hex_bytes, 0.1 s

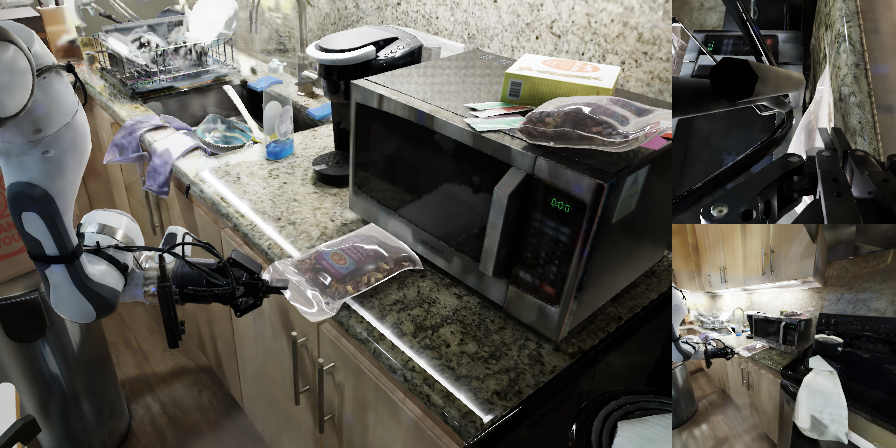R -89 575 711, 99 -1 -11, 1 100 0, 5. Camera 605, 0 54 84, 100 0 0

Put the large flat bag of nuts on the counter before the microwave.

7FF7FC805800800800F2B
